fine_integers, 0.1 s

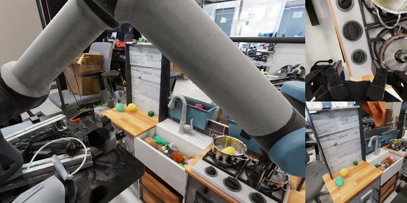R 587 -459 104, 4 5 -100, 98 -21 3, 57. Camera 108 -489 504, 63 68 -38, 73 -68 0
58658,-45856,10416,-24325,-19610,-1065,5749

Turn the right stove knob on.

57395,-44759,15187,-23797,-19176,-1766,5985
